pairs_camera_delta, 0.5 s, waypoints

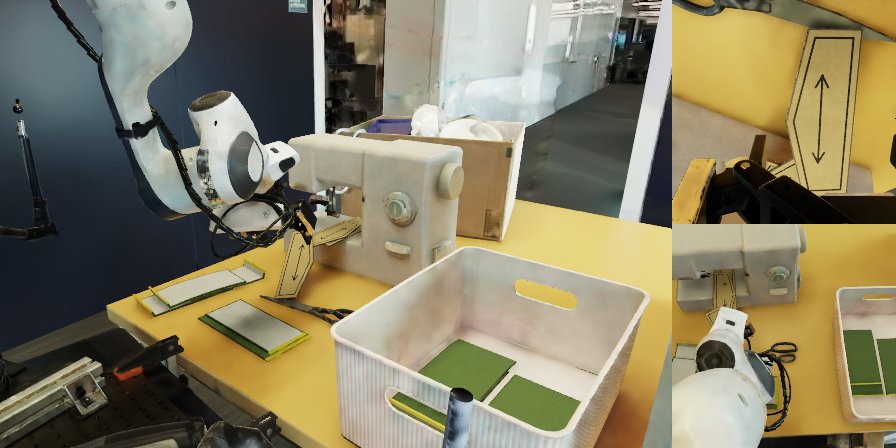R -96 38 1007, 28 66 70, -95 7 31, 88. Camera 493, 0 -94 -33

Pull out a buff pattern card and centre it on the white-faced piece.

position x=+3 y=+6 z=+24 rotation rx=+0.5 ry=+1.9 rz=-1.2 grip=+1
